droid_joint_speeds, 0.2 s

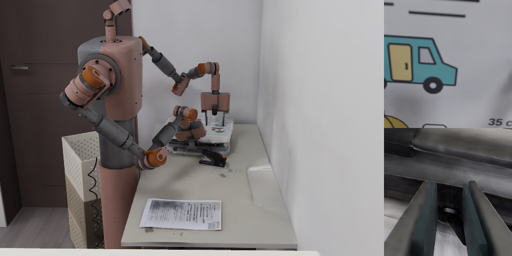R joints 133 -107 -147 -75 34 69 152, 330 213 73, 22 62 -75, -97 4 -25, 13. L joints -124 -55 139 -120 -51 110 29, 413 368 124, 0 0 -100, -100 0 0, 78. Camera 518 -1776 879, -10 93 -34, 99 10 0

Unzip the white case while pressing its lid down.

[-0.32, -0.04, 0.01, -0.29, -0.31, 0.15, 0.04, 1.00, 0.00, 0.01, 0.00, -0.01, -0.01, 0.00, 0.00, 0.00]
